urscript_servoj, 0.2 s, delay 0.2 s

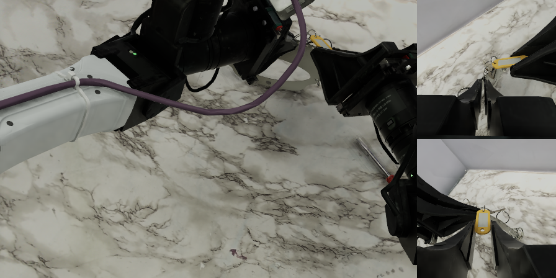R joints 22 122 76 43 -23 29, 527 -14 161, 72 69 -6, 57 -64 -51, 21. L joints -22 120 84 18 19 7, 539 43 142, 72 -63 -30, -66 -75 -2, 2. Camera 134 -4 755, 36 14 -92, 37 -93 0
servoj([0.3784, 2.1304, 1.3253, 0.7477, -0.3974, 0.5079]) # right
rq_move(192) # right
servoj([-0.3818, 2.0926, 1.4643, 0.3102, 0.3354, 0.1165]) # left
rq_move(249) # left

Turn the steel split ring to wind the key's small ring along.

servoj([0.3740, 2.1086, 1.4067, 0.5637, -0.4273, 0.4018]) # right
rq_move(255) # right
servoj([-0.3828, 2.0977, 1.4633, 0.3203, 0.3357, 0.1170]) # left
rq_move(255) # left
